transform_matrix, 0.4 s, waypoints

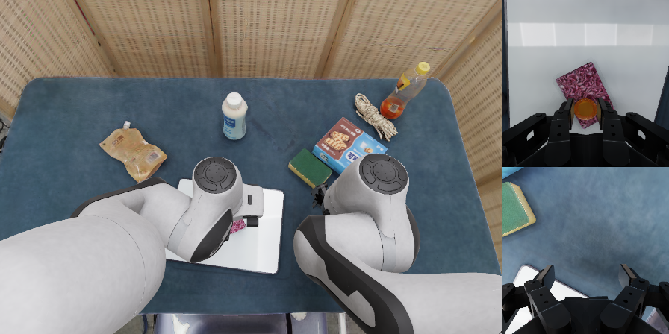R 392 -206 112, 0 0 -100, -90 -44 0, 78. L 403 36 49, -1 -1 -100, -100 0 1, 27. Camera 231 -4 852, 37 -3 -93, 1 -100 3
right matrix: 0.440 -0.898 0.000 0.392 -0.898 -0.440 -0.001 -0.206 0.001 0.000 -1.000 0.112; gripper: 0.078
left matrix: 0.004 -1.000 -0.013 0.403 -1.000 -0.004 -0.010 0.036 0.010 0.013 -1.000 0.049; gripper: 0.027

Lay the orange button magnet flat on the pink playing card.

right matrix: 0.436 -0.900 -0.001 0.391 -0.900 -0.436 -0.004 -0.206 0.003 0.003 -1.000 0.111
left matrix: 0.014 -1.000 -0.001 0.400 -1.000 -0.014 0.005 0.031 -0.005 0.001 -1.000 0.032; gripper: 0.000
